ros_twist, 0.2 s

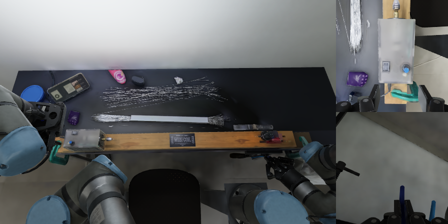R 184 -455 -72, 72 24 -66, -46 87 -19, 9. L 237 342 189, 1 1 -100, -100 0 -1, 54. Camera 75 -2 775, 37 -2 -93, -2 -100 1

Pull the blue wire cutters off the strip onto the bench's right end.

right_twist: {linear: {x: -0.045, y: -0.014, z: 0.034}, angular: {x: 0.00, y: 0.00, z: 0.00}}
right_gripper: {position: 0.000}
left_twist: {linear: {x: 0.000, y: 0.000, z: 0.000}, angular: {x: 0.00, y: 0.00, z: 0.00}}
left_gripper: {position: 0.054}
